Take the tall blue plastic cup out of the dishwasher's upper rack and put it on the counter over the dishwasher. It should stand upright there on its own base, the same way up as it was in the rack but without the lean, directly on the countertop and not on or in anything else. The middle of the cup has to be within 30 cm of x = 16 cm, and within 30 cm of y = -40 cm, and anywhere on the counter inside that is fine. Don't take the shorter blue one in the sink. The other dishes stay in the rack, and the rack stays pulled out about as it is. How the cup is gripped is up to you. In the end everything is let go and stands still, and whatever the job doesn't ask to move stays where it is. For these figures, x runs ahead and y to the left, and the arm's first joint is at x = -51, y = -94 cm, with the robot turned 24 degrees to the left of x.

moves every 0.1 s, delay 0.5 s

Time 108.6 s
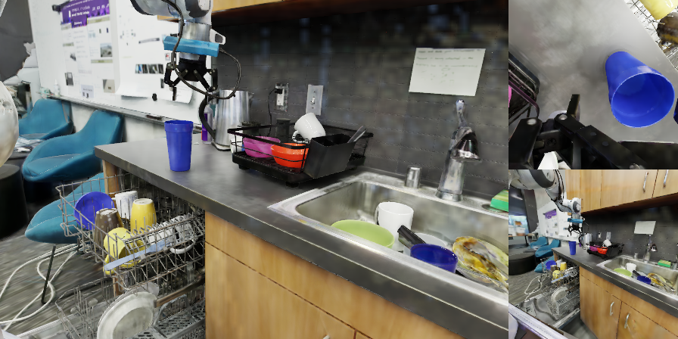C516 R456521493491599507400491499088e436448371

hold
hold
hold
hold
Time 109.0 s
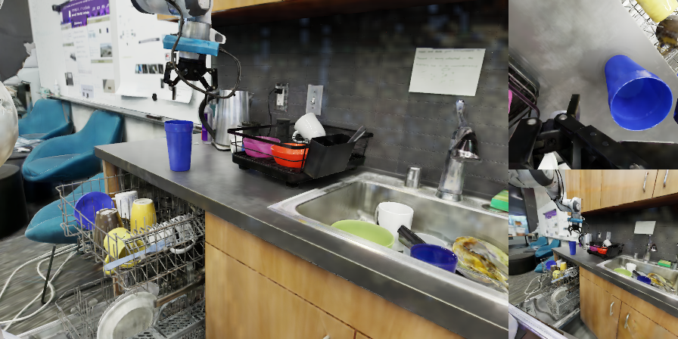C516 R456521492491599506400491499088e436447370

hold
hold
hold
hold
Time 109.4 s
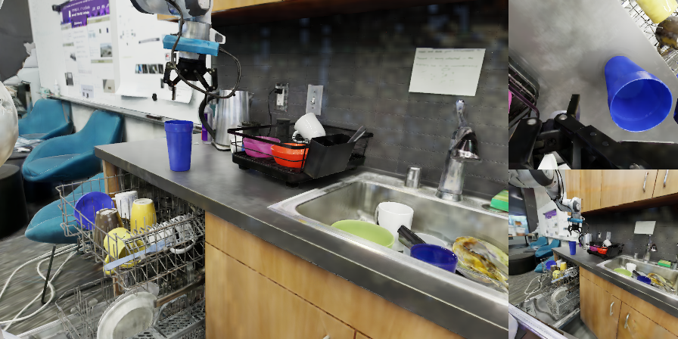C516 R456521492491599506400491499088e436447370

hold
hold
hold
hold
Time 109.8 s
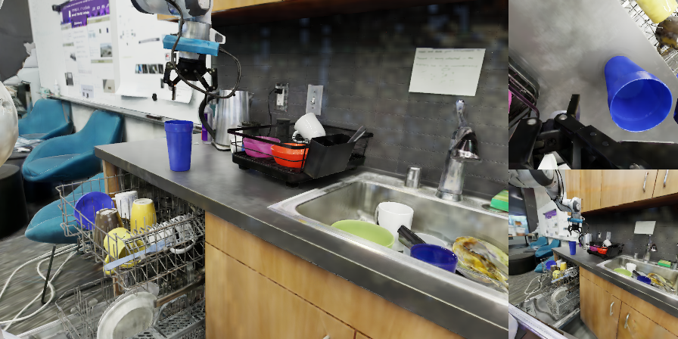C516 R456521492491599506400491499088e436447370

done
